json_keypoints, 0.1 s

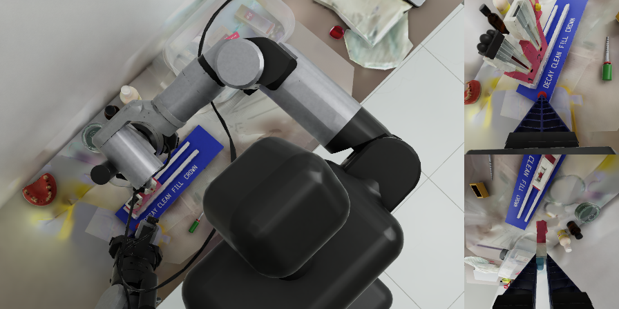R 390 -18 186, 18 -25 -95, 80 59 0, 18. L 274 168 28, 51 -44 -74, -83 -46 -30, 0. Camera 55 67 1439, 14 -13 -98, -69 -72 0
{"right": {"points": [368.4, 11.4, 299.9, 375.0, -29.7, 185.7, 405.5, -7.1, 185.7]}, "left": {"points": [212.3, 221.0, 116.6, 265.4, 163.5, 25.1, 282.1, 172.7, 31.2]}}

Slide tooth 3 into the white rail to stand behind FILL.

{"right": {"points": [356.4, -11.2, 302.2, 365.7, -48.3, 188.0, 383.2, -38.6, 188.0]}, "left": {"points": [212.3, 221.1, 116.6, 265.5, 163.5, 25.2, 282.2, 172.7, 31.3]}}
